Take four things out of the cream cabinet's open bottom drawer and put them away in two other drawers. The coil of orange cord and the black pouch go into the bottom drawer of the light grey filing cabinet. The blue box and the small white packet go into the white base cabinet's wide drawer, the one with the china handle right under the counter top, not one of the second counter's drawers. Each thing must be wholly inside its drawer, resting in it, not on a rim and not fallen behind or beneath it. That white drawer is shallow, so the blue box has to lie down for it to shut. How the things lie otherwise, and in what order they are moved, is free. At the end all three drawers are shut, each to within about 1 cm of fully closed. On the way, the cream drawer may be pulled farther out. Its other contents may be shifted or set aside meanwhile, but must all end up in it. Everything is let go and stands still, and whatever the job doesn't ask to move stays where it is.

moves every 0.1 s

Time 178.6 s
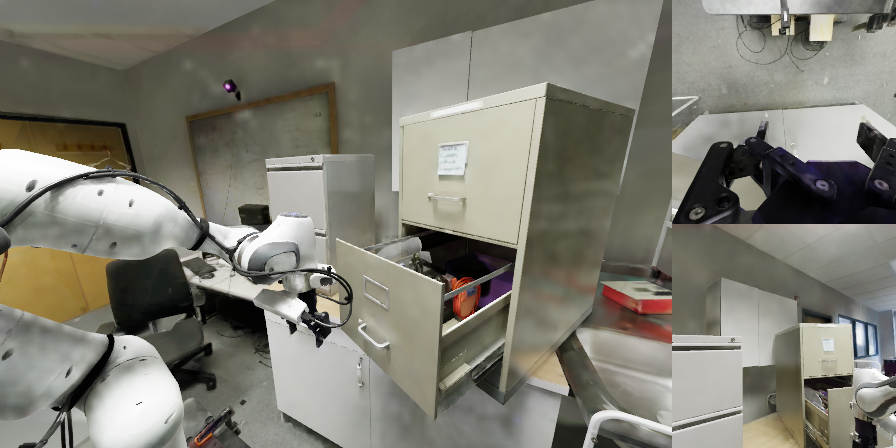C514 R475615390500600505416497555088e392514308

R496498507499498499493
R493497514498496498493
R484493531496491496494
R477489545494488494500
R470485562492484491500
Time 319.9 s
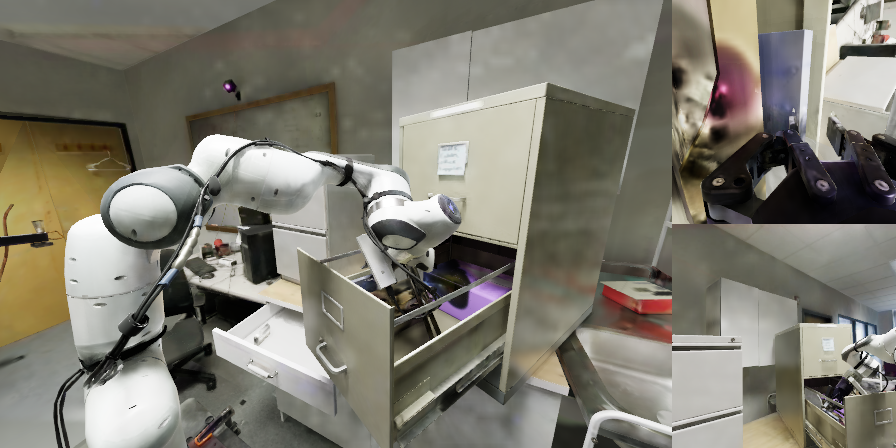C514 R519583424460567562464426557036e434513347

hold
hold
hold
R502505500
R502509500
R502514500
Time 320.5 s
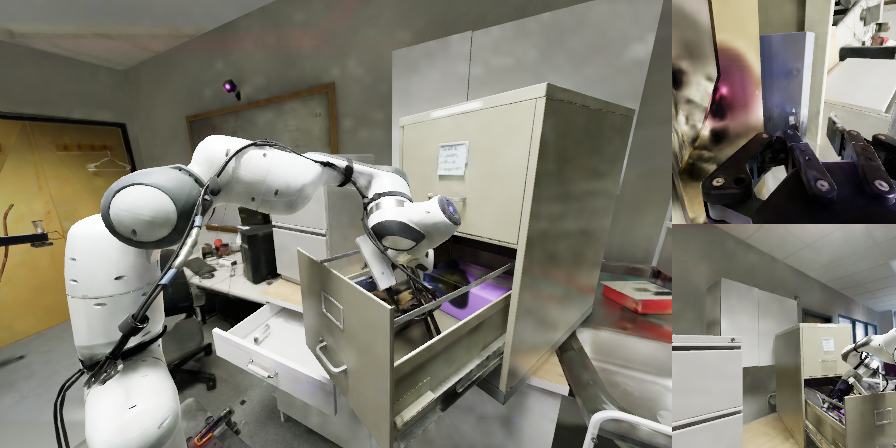C514 R518583424459567562464426556036e435513347

R503517500
R506518499
R508518499
R509514498496502496500
R510511498492502493500
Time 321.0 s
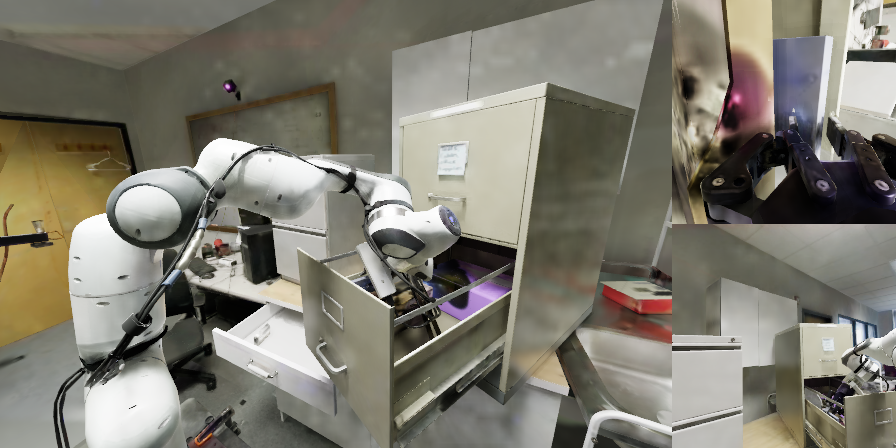C514 R518588424459567562464426556036e435513348

R509508497488501490500
R507507496484501489500
R506505495481502488500
R506506494480502488500
R506506494480503488500
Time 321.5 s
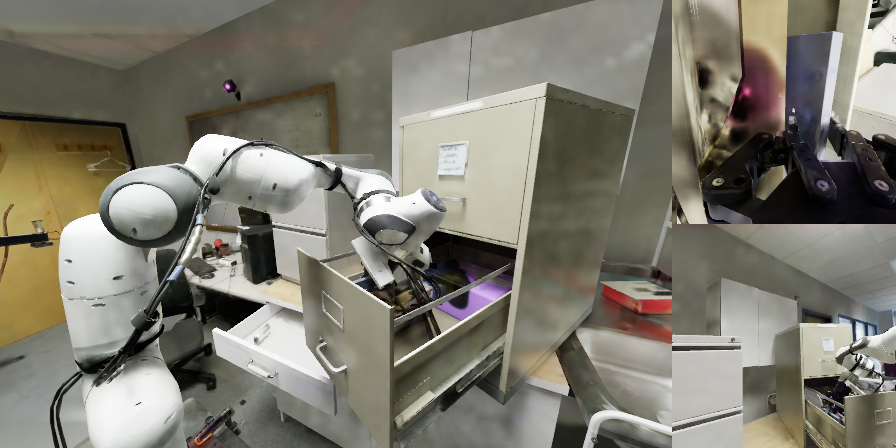C514 R519590423465579551456438565036e432512347

R507505494481503488500
R507504493484503489500
R507504492486503490500
R507503493491503493500
R506502494494503495500
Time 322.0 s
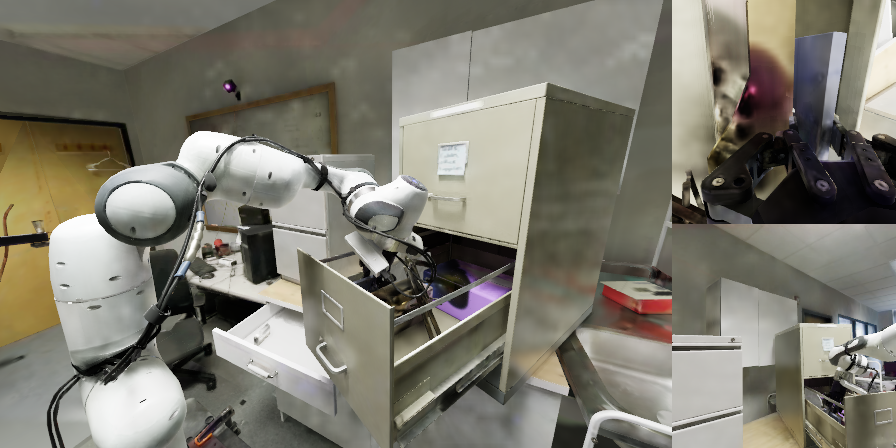C514 R519591421474589536450455574036e430511347

R506502495496503496500
R506502496496504496500
R505502496496504496500
R505502496497503496500
R503501497497502497500
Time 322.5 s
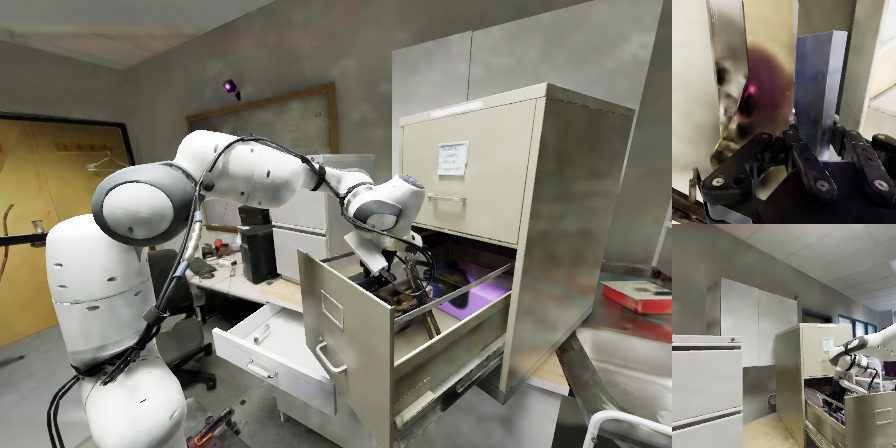C514 R520591421477591535450458576036e429511346

R503501498498502498500
R503502498
R502502499
R502502499
R502502499
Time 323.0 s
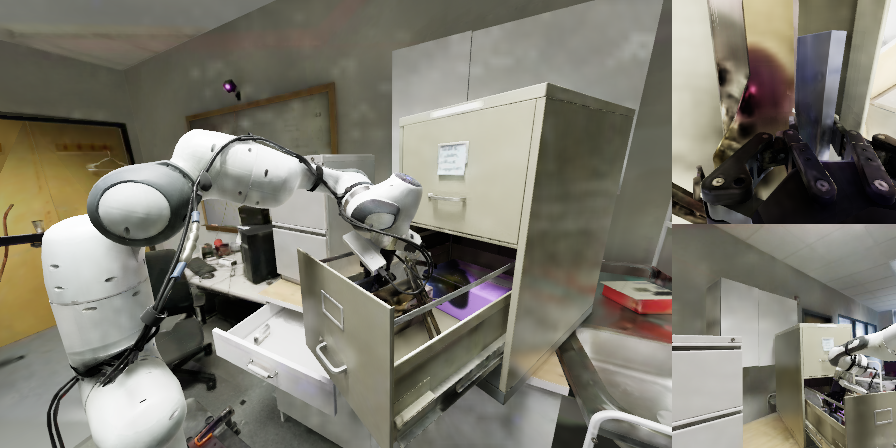C514 R520591421478591534451460577036e429511345

R502502499
R502502499
R502502499
R502502499
R502502499
R502502499
R502502499
R502502499500500500465
R501501499500500500465
R501501500500500501468
R500500500500499501477
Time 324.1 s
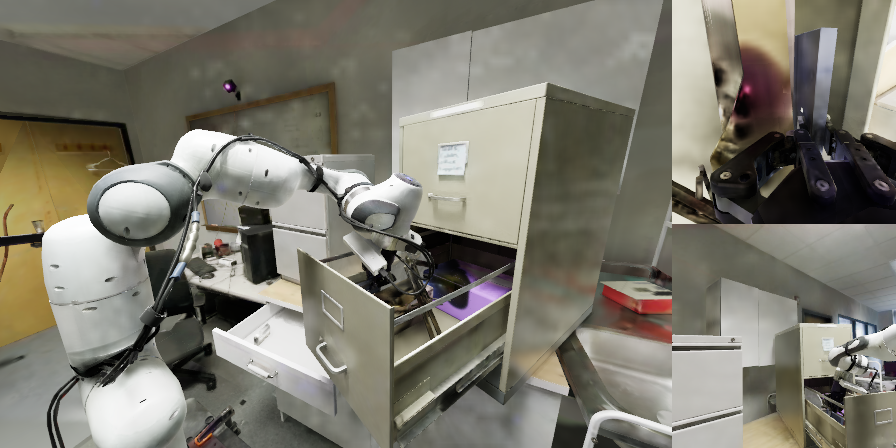C514 R521591420479592534451460577019e429511345

R499500501501499501482
R498500502501499501482
R498500503501499501482
R498500503
R498500503
R498500503
R498500503
R499493501
R500486500
R501477498
R503468495
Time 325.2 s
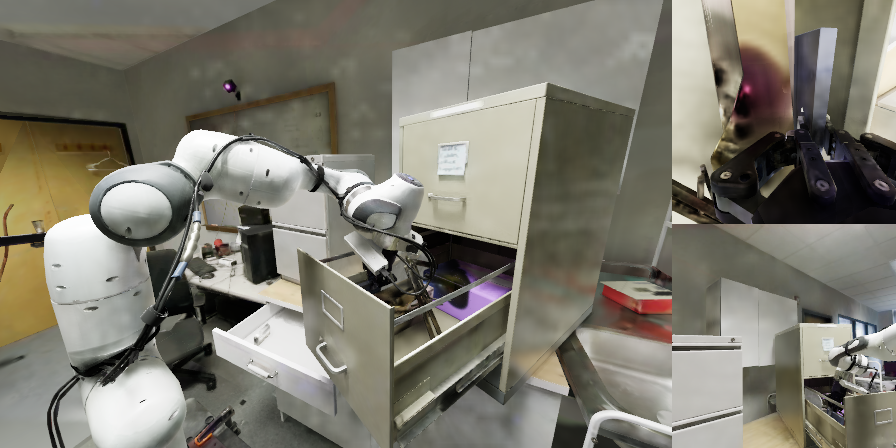C514 R521591419478592533451460577018e429511346

R504459493
R505453493
R504451493
R502451493
R500449491
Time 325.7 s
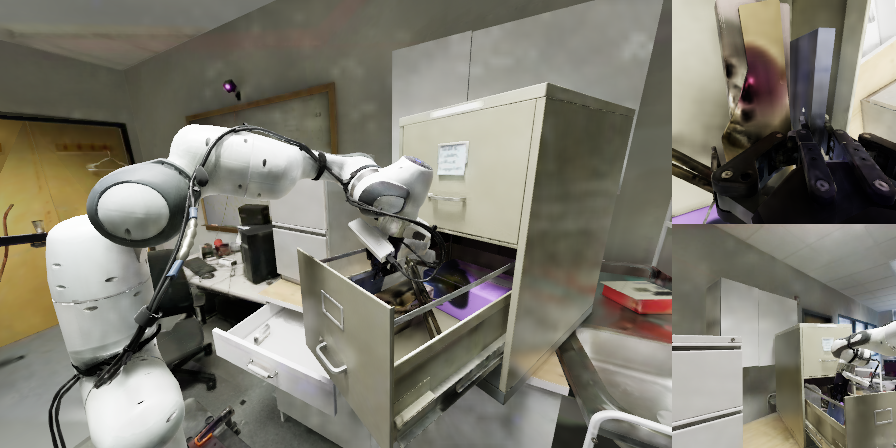C514 R524581416478591534451459577016e430511345

R498445489
R497439484
R496434481
R495431479500502498490
R496430478501503497490
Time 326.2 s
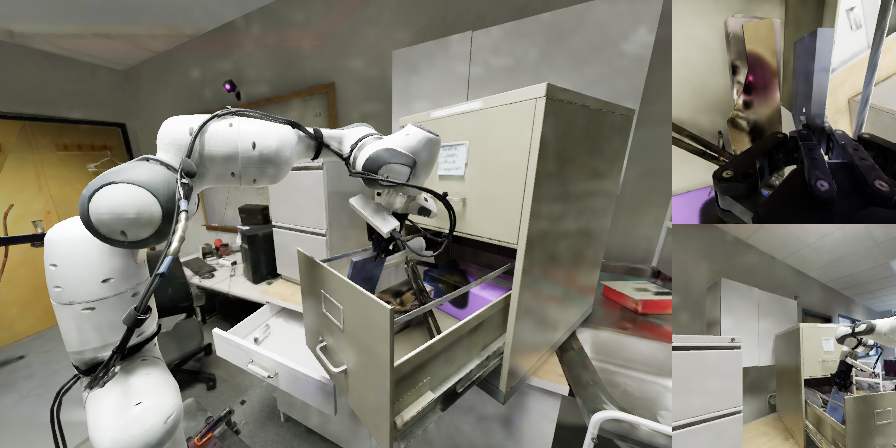C514 R524564411477591535449458575014e429511344

R495424479502505495490
R495419479503506494490
R494419482504507493490
R493421484504507492490
R493431487504507493490
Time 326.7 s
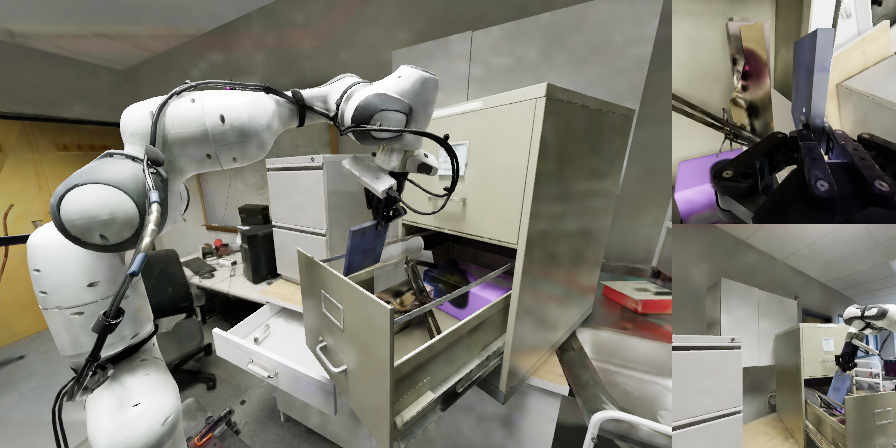C514 R524540407485590541449458575014e427510340

R493440488504507494490
R494454490503506496490
R495464491502505497490
R495474493501504499490
R495480494501504500490
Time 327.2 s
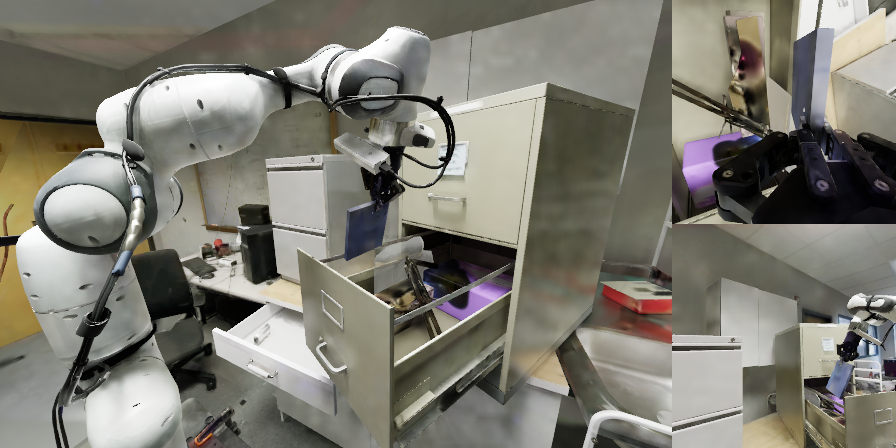C514 R523529405491590543448458575014e425509338

R496484495501504500490
R496485495501504500490
R496485495501504500490
R496485495501504500490
R496487496
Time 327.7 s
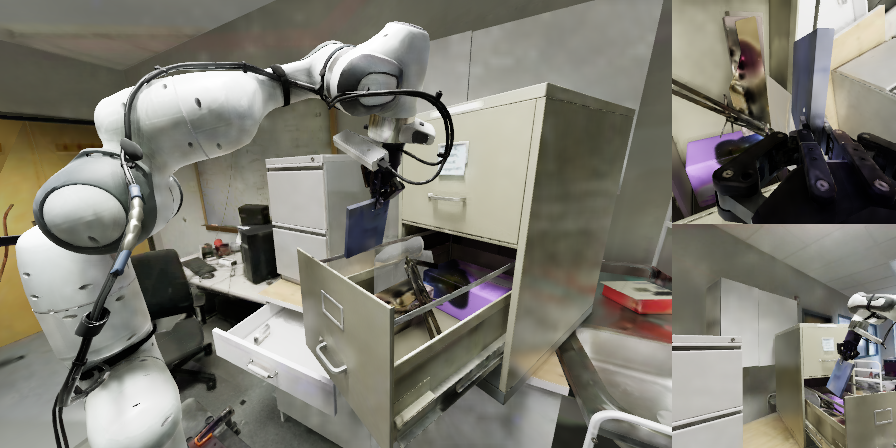C514 R523527404492590544450458576014e425509338

R496490496
R496494498
R498499499
hold
R500503501
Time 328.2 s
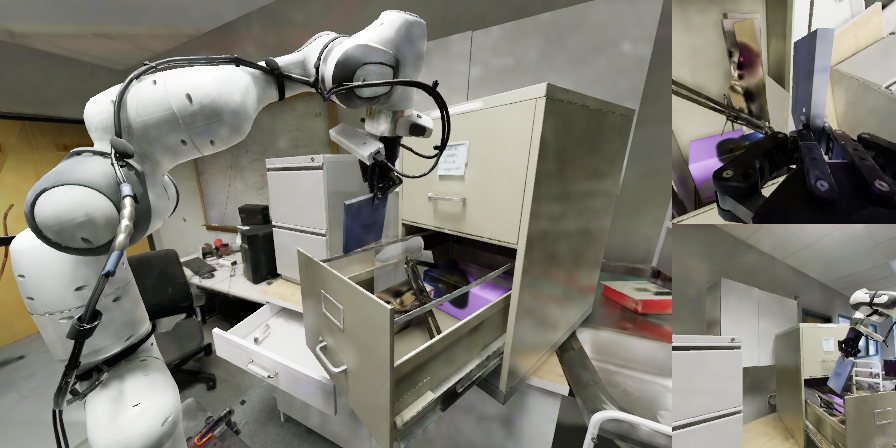C514 R522524403493589545451458576014e424509337

R501503501
R501503501
R501503501
R501503501
R500502501
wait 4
R494498506500499499490
R488496511500498498490
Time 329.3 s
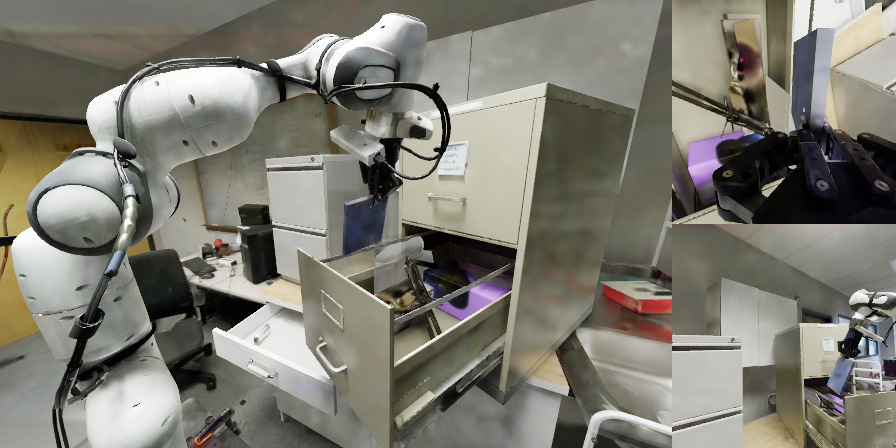C514 R522525404492589544452458577014e425509337

R474491525499497496490
R461487536499497494490
R448483547498497492490
R440482553498497490490
R435486556498496490490
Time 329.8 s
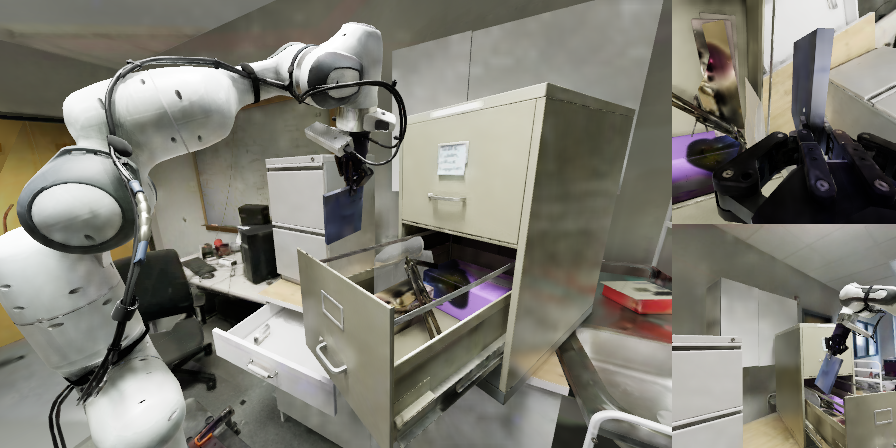C514 R506520420495591542444462574014e419508335

R435491555498496490490
R436499554497496491490
R439506554496496491490
R440513554495495492490
R441518554494495492490
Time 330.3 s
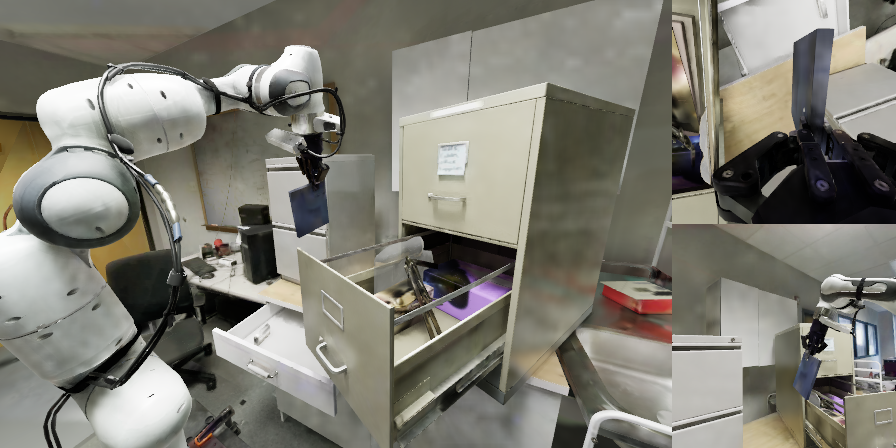C514 R479519443499593537435471570014e412508334

R442521553494495492490
R444522554493495492490
R445522555493495492490
R446522558493495492490
R447522560494495492490
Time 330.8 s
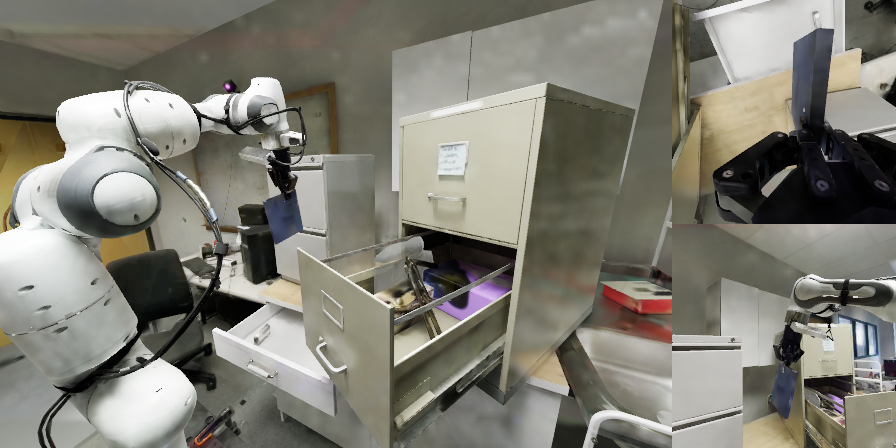C514 R456528460502596529428482567014e410508339

R448520562494494492490
R451522561493494492490
R453524560493494492490
R462533552491495492490
R469540543489495491490
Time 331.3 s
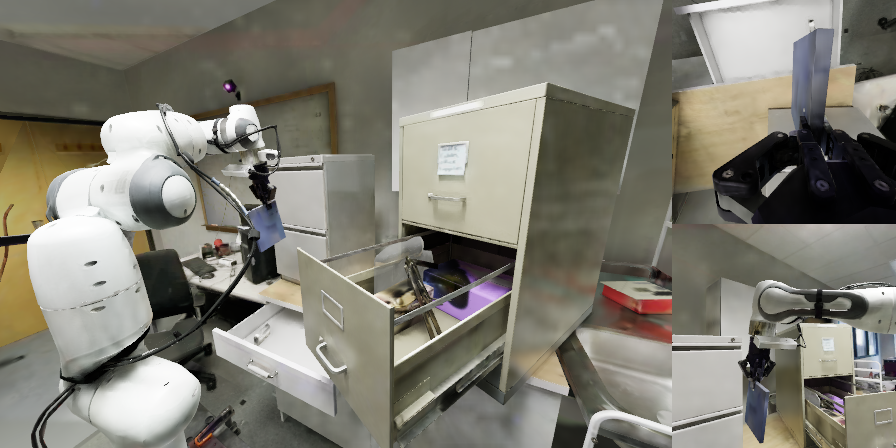C514 R433539479508598520421494561014e411510353

R480552529486496490490
R488561519485496489490
R497570508484497488490
R503577499483497487490
R508582492482497486490
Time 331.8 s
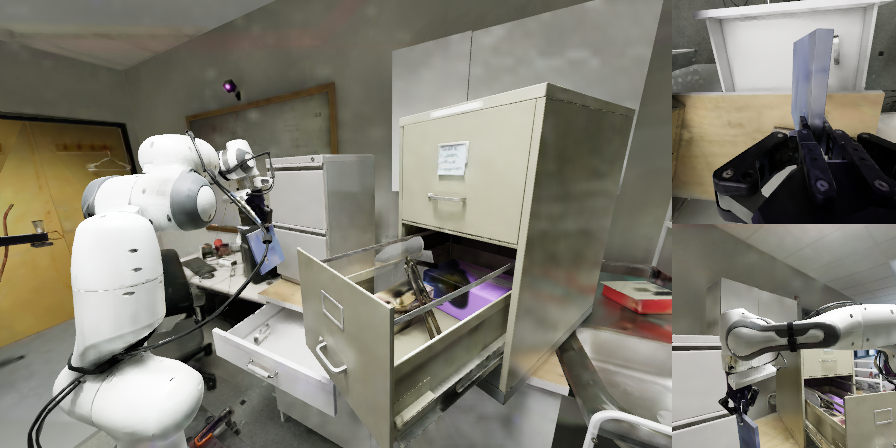C514 R426567486521598499418518554014e412515368

R509584488482497486490
R511584486483497485490
R512584486484497484490
R515583487486497482490
R517583488487497481490
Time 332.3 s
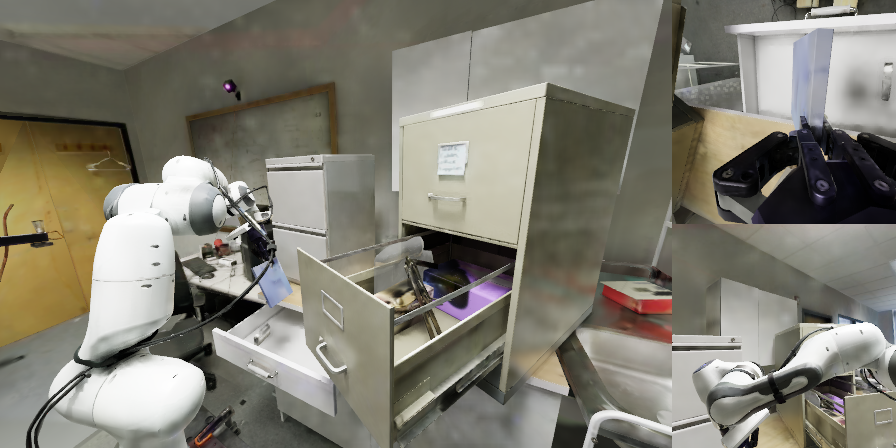C514 R430601480538590478422544544014e412520378

R521583487489497480490
R524583487490498480490
R526582487491498479490
R527581487491498479490
R526576489492498481490
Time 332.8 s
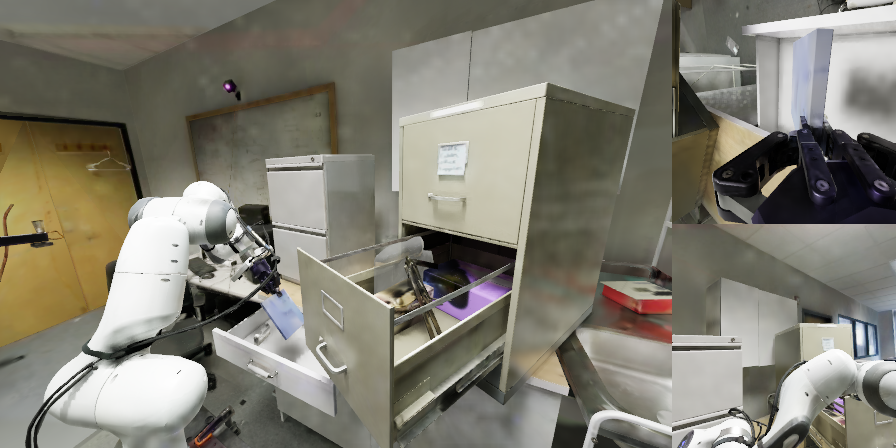C514 R436630474556575466434566535014e412528389

R524573491493498483490
R523568493495498486490
R523564495496498488490
R522557497498498490490
R521552499498498491490
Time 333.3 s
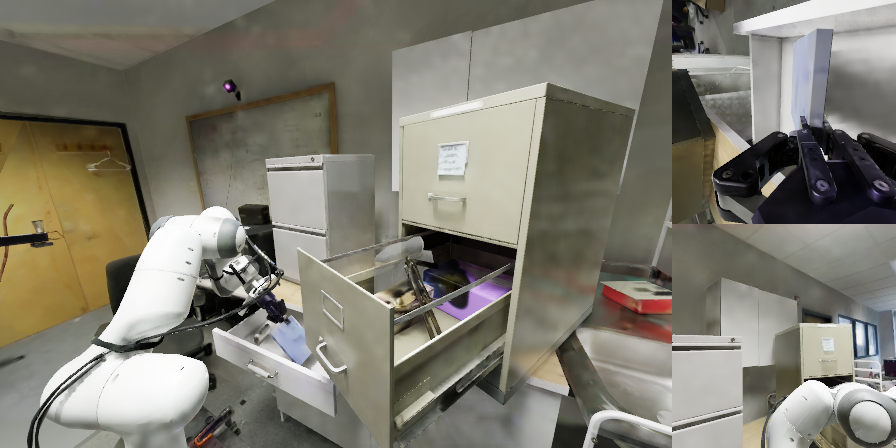C514 R445660467568561460446579528014e411542402

R516542503499498493490
R512534506500498495490
R508527510501498496490
R506523511501498497490
R505519511501498497490
